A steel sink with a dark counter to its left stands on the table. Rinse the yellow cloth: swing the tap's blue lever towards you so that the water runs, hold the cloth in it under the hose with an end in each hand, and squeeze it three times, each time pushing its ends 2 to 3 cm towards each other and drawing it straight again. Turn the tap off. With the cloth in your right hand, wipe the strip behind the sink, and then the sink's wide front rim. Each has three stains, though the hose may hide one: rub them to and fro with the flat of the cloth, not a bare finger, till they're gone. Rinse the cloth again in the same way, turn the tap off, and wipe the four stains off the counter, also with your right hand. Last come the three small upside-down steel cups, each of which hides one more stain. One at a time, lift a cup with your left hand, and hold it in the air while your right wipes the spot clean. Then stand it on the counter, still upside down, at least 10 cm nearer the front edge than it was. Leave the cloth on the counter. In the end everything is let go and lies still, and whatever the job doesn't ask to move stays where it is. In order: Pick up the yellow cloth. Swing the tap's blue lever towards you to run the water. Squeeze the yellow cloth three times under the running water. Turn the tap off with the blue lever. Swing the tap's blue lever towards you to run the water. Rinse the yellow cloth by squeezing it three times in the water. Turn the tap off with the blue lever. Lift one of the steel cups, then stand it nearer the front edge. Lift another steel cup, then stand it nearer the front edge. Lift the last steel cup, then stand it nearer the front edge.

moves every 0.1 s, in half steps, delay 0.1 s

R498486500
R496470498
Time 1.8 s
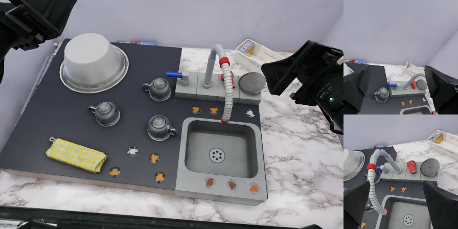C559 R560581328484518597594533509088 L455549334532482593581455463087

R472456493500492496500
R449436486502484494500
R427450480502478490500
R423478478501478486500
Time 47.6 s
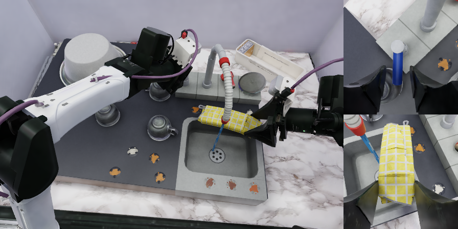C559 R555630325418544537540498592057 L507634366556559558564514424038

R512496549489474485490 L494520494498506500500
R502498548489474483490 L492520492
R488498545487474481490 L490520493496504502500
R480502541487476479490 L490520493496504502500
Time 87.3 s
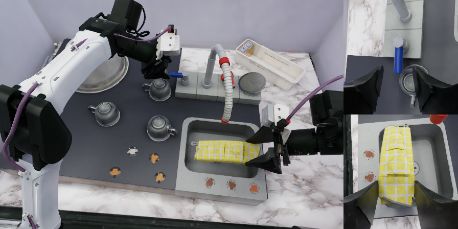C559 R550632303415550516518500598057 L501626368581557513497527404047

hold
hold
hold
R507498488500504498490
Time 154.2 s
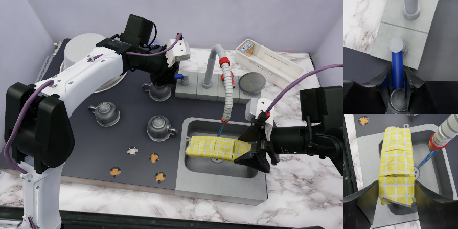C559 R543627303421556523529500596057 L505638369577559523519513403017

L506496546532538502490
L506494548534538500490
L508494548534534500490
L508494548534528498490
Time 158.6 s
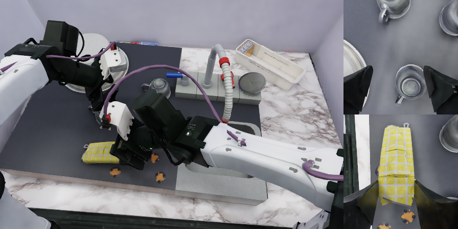C559 R469635305419557511516504599057 L459632349564571530534509406084

R473512527508510498490 L455510444476480505500
R479502527510508500490 L469508449478484503500
R483502529510508502490 L474508451480486503500
R485504527510508502490 L478506455482486503500
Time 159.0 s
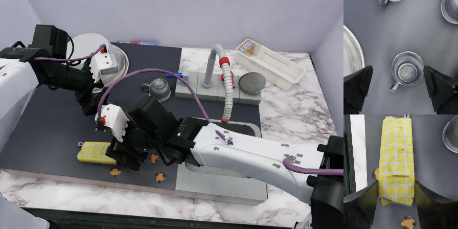C559 R467639305420559511517504599057 L453633346561573531539506408084

R487508527510508502490 L478506455482486503500
R487512527508508500490 L478504455482486503500
R489516525508508498490 L478504457482488503500
R491520522508508498490 L478504457482488503500
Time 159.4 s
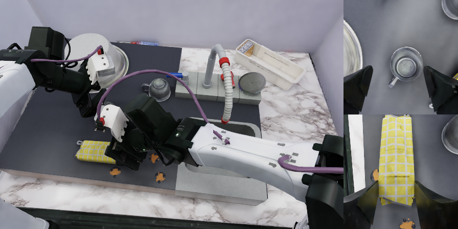C559 R466640306421559512517503598057 L451633345559574531541505409084

R491516522508506498490 L480506457482488503500
R491508522508506500490 L486506459482490503500
R493506522508506500490 L490504460484490501500
R493502520508506500490 L492502464484492501500
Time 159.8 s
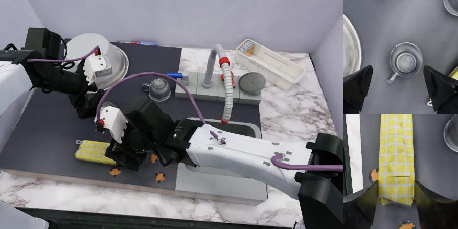C559 R466642306421561512517503598057 L449634344558575531543504410084

R493502520508506502490 L492502464486492501500
R493502522508506502490 L492502466486492501500
R493500520508506502490 L494502468488492501500
R497500514506504500490 L497502478490494500500
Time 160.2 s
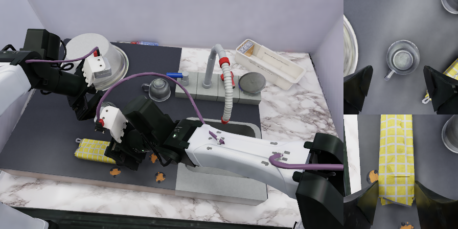C559 R465643307421560514519502598057 L448634342558576530545502410084

R498496510 L497504488492496500500
R498494506 L500504496
R498494504
R498494502 L500502504
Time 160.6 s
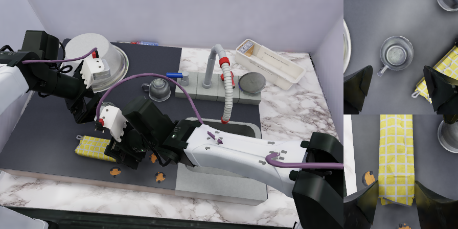C559 R465643308422560516521500598057 L448634339557577528547498412084

R498496500 L500500506
L500500506
L500500506
L500500506
L500500506
L500500506
L500500506
L500500506
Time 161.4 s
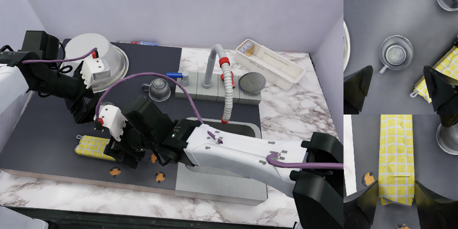C559 R465643308422560516520500598057 L448634339557577528547498412084

L500500504
L500498504
L500498504
L500498504
L502498502
hold
R500510500
R500522500
R504530498
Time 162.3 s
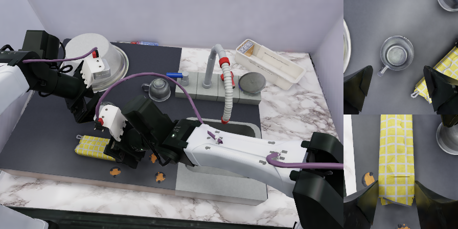C559 R465643308422560516520500598057 L448634339557577528547498412084

R510538498
R522540495
R534546490
R549542488496500494490
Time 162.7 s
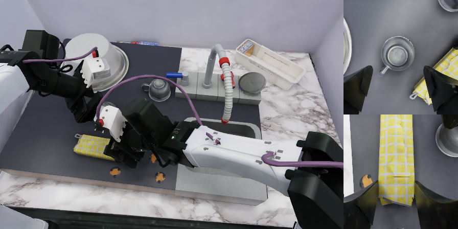C559 R464644309421558517520499598057 L448634340557577528547498412084

R557530485
R579526482496500494490
R597526481494500492490
R603526481494500490490
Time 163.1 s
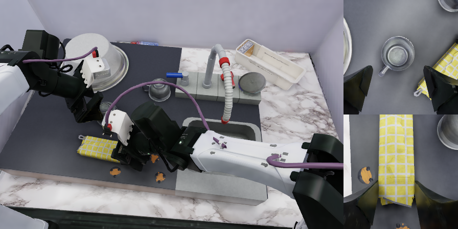C559 R469646308419556517519498598057 L448634340557577529547498412084

R603526481494500490490
R601526479494500490490
R601526475492498490490
R599524473492498492490
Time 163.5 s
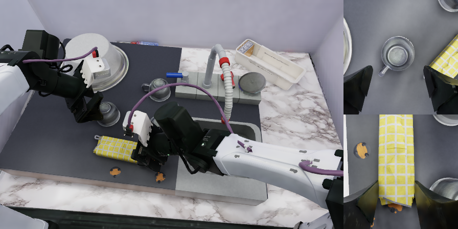C559 R480646308419556518520497598057 L448634340557577529547498412084

R601528473492498490490
R589526470492498492490
R581528470492498490490
R555524471492496492490
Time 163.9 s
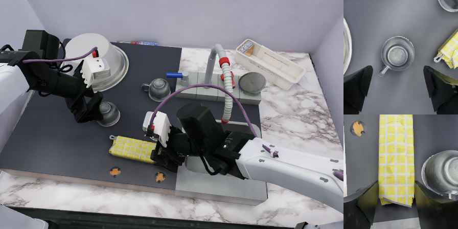C559 R490646308420556519521497598057 L448634340557577529547498412084

R535522472490496493490
R511520475490496493490
R495520476490498493490
R481518481490498493490
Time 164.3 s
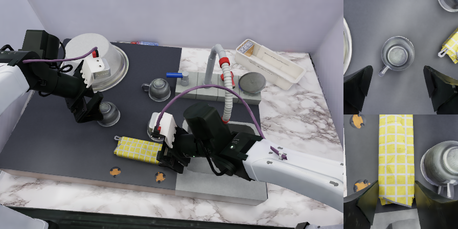C559 R494646307420557519521496598057 L448634340557577529547498412084

R469518486490500495490
R462516492492502494490
R464516494492504494490
R462516498492506494490
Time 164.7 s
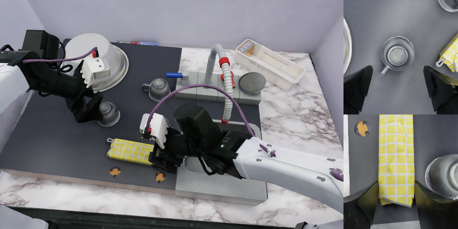C559 R488646306420557516518497598057 L448634340557577529547498412084

R462514498492506494490
R462514500492506494490
R462514500492506494490
R462514500494506494490
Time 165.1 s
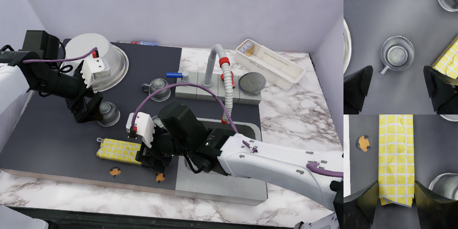C559 R481646307420558516517497598057 L448634340557577528547498412084

R462514500494508494490
R462514500494508494490
R462514500492508494490
R466514502492508494490
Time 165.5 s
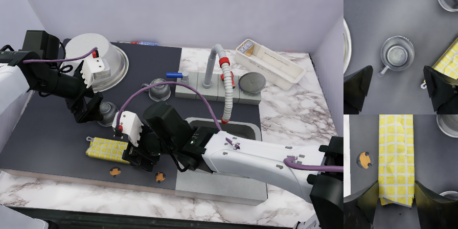C559 R473646308420557516517497598057 L448634340557577528547498412084

R468514502492506494490
R476514499492506492490
R480516497492506492490
R490510495492506494490
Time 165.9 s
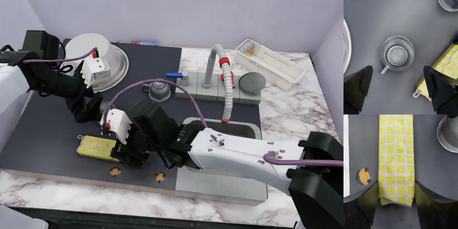C559 R466646309419557516517497598057 L448634339557577528547498412084

R498504494494506494490
R504476492494506498490
R504450494494506502490
R493424478496502506490
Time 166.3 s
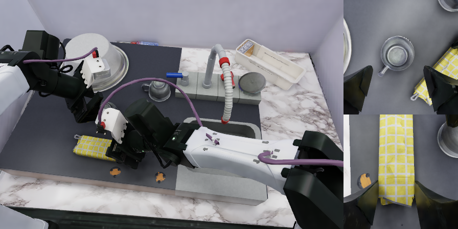C559 R464645309420557516518498598057 L448634339557577528547498412084

R484404465496500510490
R473414445496496508490
R469434439496494506490
R473462443496496502490
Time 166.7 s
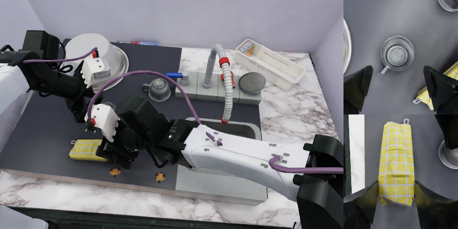C559 R459636305417554513515498599057 L448634339557577528547498412084

R486484459
R497502474496502494490
R501510486496504494490
R502516490496504492490
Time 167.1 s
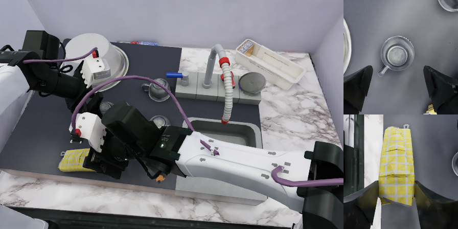C559 R455633298416554510510498599057 L448634339557577528547498412084

R500520490496504492490
R500526490496504492490
R500528490496504492490
R502528492496504492490
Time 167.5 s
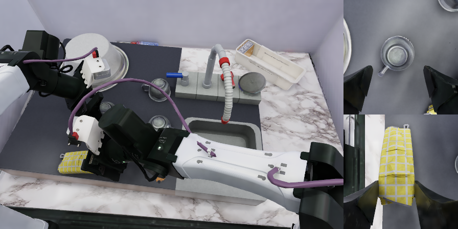C559 R454635297417555510510498599057 L448634339557577528547498412084

R502526492496504492490
R502520494496504492490
R504514496496504494490
R504510496496504496490
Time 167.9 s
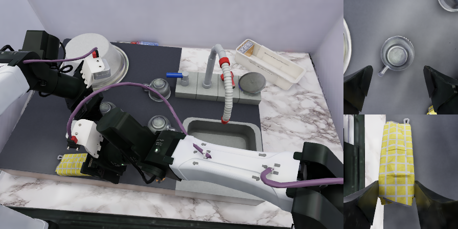C559 R454637296418556509510498600057 L448634339557577528547498412084

R506508498496504496490
R506508498496504496490
R506508498496504496490
R504508498496504496490
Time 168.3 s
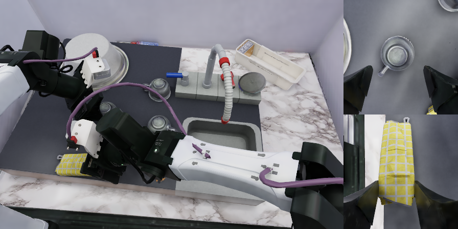C559 R454637296418557509510498599057 L448634339557577528547498412084

R504506498
R502504498
hold
hold
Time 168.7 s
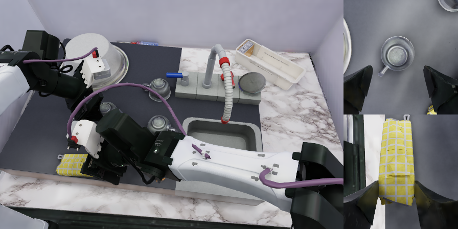C559 R454638296419558510512500599057 L448634339557577528547498412084

hold
R500506500
R500514500
R500518500500498498490
R498524500
R500526500502500496490
R500526500
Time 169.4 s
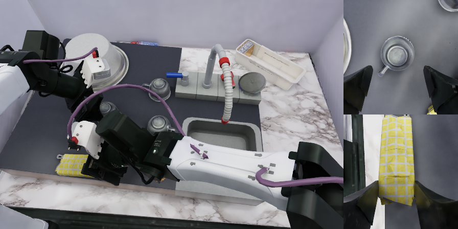C559 R455640296420559509512500599057 L448634339557577528547498412084

R500518500
R500512500
R500510500
R500510500
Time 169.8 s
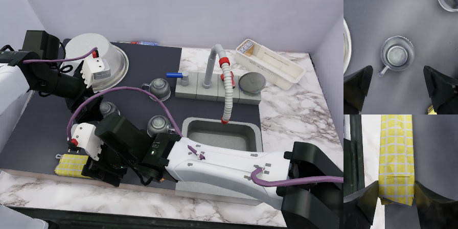C559 R454642296421560510512500599057 L448634339557577528547498412084

R500510500
R500510500
R502510500
R504512500
R504512498
R502506500
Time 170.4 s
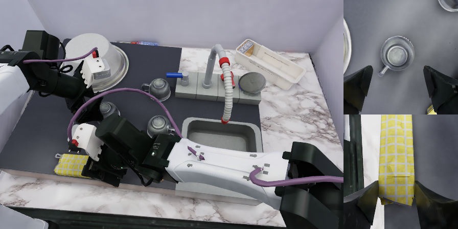C559 R454642296420559510512500599057 L448634339557577528547498412084

hold
hold
R502512500
R504522500
R518532497
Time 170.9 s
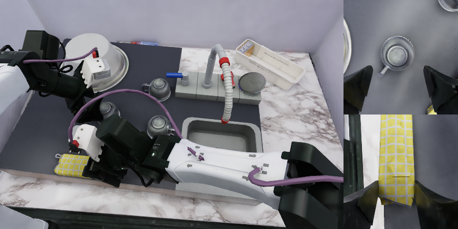C559 R454643296420560510512500599057 L448634339557577528547498412084

R530534497
R552524497
R578524494
R599524485494498490490
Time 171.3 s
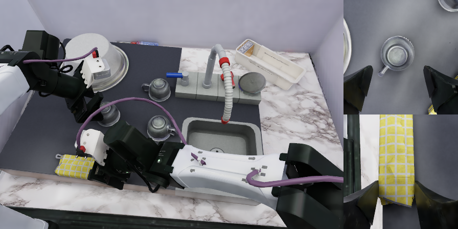C559 R456646295418556512512497599057 L448634339557577528547498412084

R609524483491498486490
R613524480489498487490
R613524482491498486490
R613524480491498486490
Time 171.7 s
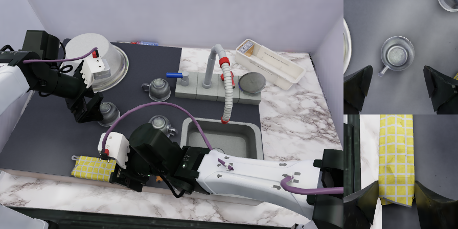C559 R469646294417555512512497599057 L448634339557577528547498412084

R611522480491496486490
R611522480491496486490
R613522478491496486490
R611522476491496486490
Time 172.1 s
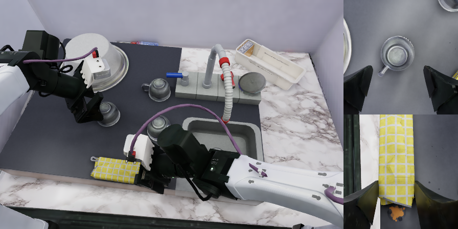C559 R481646293417555512513497599057 L448634339557577528547498412084

R609522475491496488490
R599522471489494489490
R589522472489494489490
R559518475489494489490
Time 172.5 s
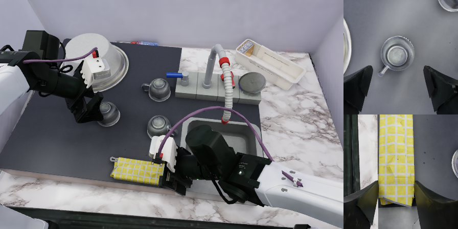C559 R496646293418555514514496599057 L448634339557577528547498412084

R535516476489494489490
R505514480490494491490
R487512483490496491490
R471512487490496491490
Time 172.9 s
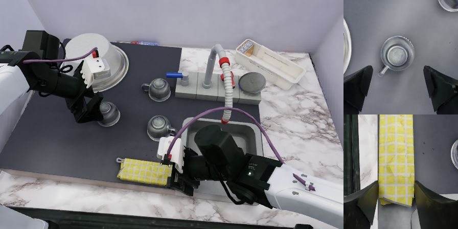C559 R499646292418556513513496599057 L448634339557577528547498412084

R456512492490498491490
R450512496490500491490
R450512498490502493490
R452510502492504492490
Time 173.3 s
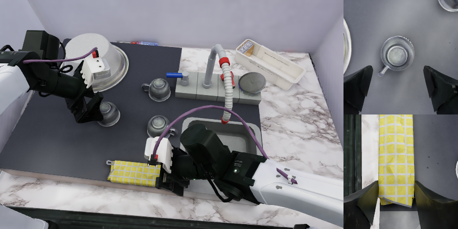C559 R491646292418556510510496599057 L448634339557577528547498412084

R452510502492506492490
R450508504492506492490
R448508505492506492490
R450508506492506492490
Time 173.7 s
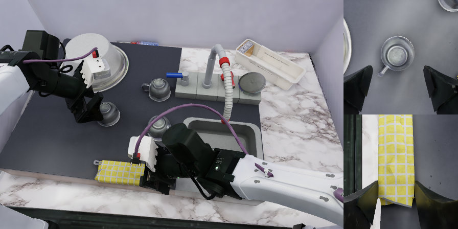C559 R484647292418557509509497600057 L448634339557577528547498412084

R450508504494506492490
R450508504494506492490
R450508504492504492490
R448508505492504492490
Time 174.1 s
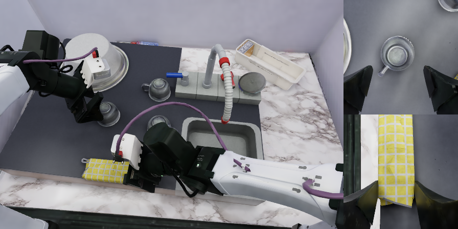C559 R474647294418557510509496599057 L448634339557577528547498412084

R450508504492504492490
R450508502492506490490
R452508500492506490490
R454508502492506490490
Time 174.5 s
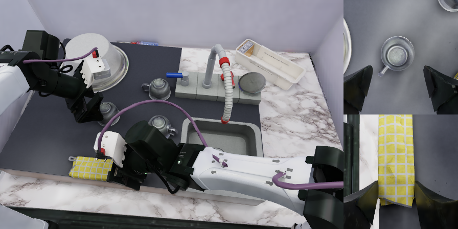C559 R465647295418556510509496599057 L448634339557577528547498412084

R458510502492504490490
R466508502492504490490
R472508501492504490490
R484510499492504490490
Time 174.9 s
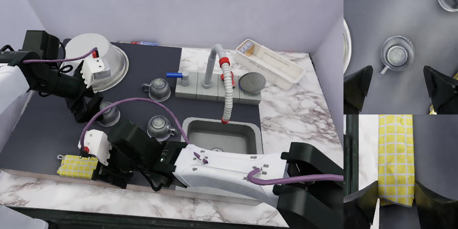C559 R457647296418556510510496599057 L448634339557577528547498412084

R492508496492504490490
R500496496492504492490
R504484496492504494490
R504450498492502500490
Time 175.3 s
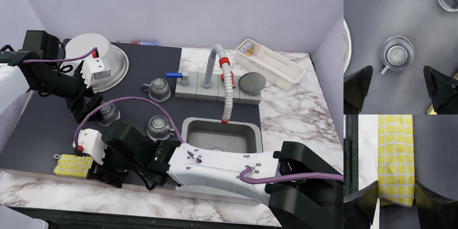C559 R454647296418557510510497599057 L448634339557577528547498412084

R504418502494502504490
R502420502494502506490
R500422502496502508490
R500430502496500508490
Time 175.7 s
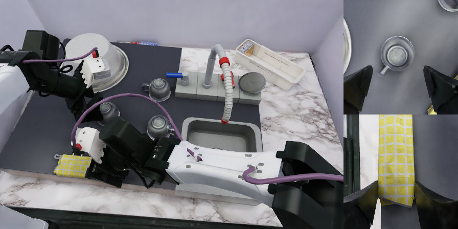C559 R454645296420559510510498599057 L448634339557577528547498412084

R500436500496500508490
R498436502496500510490
R496436500498500510490
R496440500498500510490
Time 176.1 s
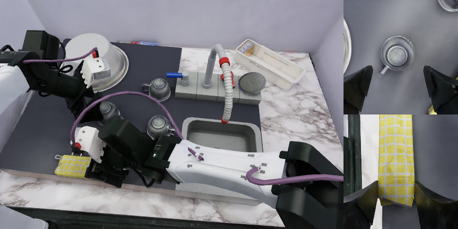C559 R455644296420560509510498599057 L448634339557577528547498412084

R496454500498500508490
R500480500
R502506500
R504516502
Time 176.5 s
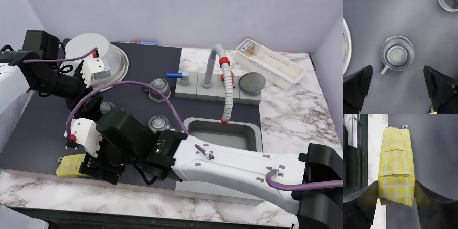C559 R454635295417555509510499600057 L448634339557577528547498412084

R502516504
R502514504
R500512504
R500512502
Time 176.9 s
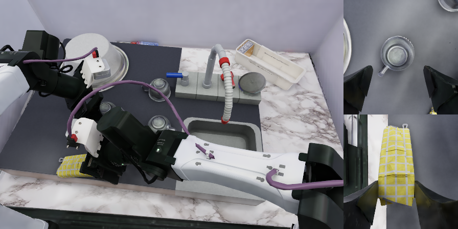C559 R454635296417555509510500599057 L448634339557577528547498412084

R500512500
R500512500
R500512500
R500510500
R500510500
R500510500
R500510500
R500508500
R500506500
hold
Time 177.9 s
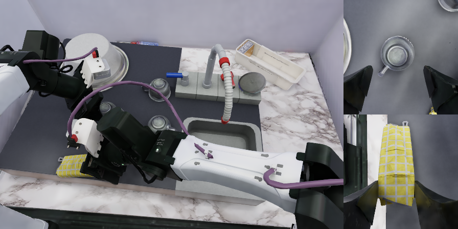C559 R454636296417556508510500599057 L448634339557577528547498412084

hold
R501478522502494504490
R504454542502490506490
R504454546502488506490
R500454540502488506490
R499466518502486504490
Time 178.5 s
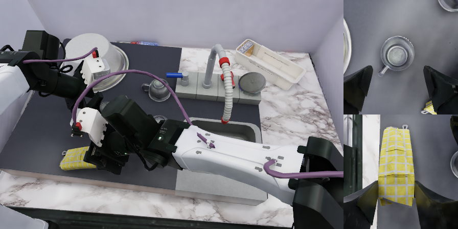C559 R455634301417555508510501600057 L448634339557577528547498412084

R498480504500486502490
R498486504500486500490
R496482502500488502490
R496478504502490502490
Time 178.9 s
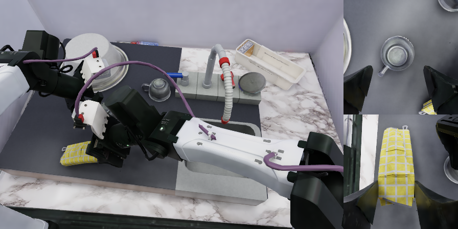C559 R455632304416554505507501600057 L448634339557577528547498412084

R498476502502492502490
R498478498502494502490
R496480496502494502490
R496480498502494502490
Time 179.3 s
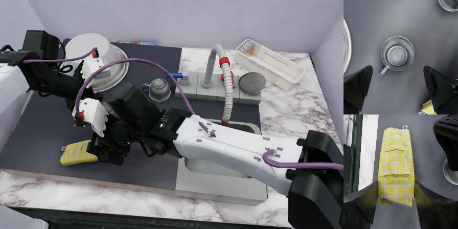C559 R455632305416554503505501600057 L448634339557577528547498412084

R496482498
R498486500
hold
R504502500
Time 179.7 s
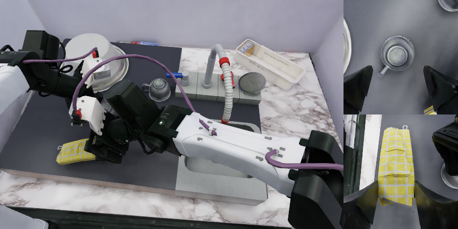C559 R455629305415553502502500600057 L448634339557577528547498412084

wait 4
L504506504
L508514508
L517530513
L523546517
